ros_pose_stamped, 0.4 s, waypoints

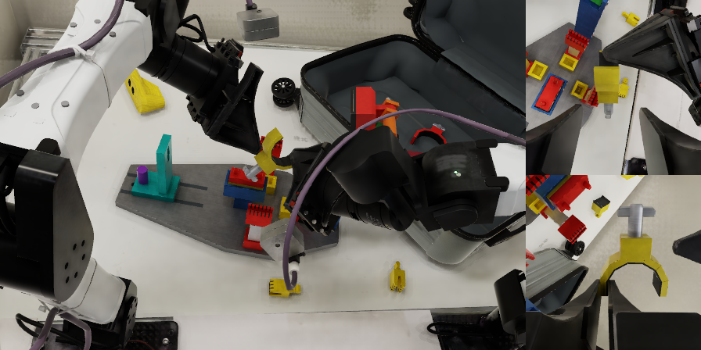R 184 42 219, 63 53 -57, 14 64 76, 7. L 192 116 267, -2 -85 -52, -92 -19 34, 53. Camera -252 190 710, 63 -15 -76, -8 -99 13
right_pose: {position: {x: 0.1841, y: 0.0424, z: 0.2188}, orientation: {x: 0.203, y: 0.862, z: 0.373, w: 0.276}}
right_gripper: {position: 0.0065}
left_pose: {position: {x: 0.1917, y: 0.1163, z: 0.2666}, orientation: {x: 0.726, y: -0.483, z: 0.264, w: 0.413}}
left_gripper: {position: 0.0529}

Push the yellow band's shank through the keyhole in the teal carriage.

right_pose: {position: {x: 0.1840, y: 0.0424, z: 0.2189}, orientation: {x: 0.202, y: 0.864, z: 0.372, w: 0.274}}
right_gripper: {position: 0.0000}
left_pose: {position: {x: 0.1998, y: 0.1020, z: 0.2607}, orientation: {x: 0.726, y: -0.487, z: 0.280, w: 0.397}}
left_gripper: {position: 0.0496}
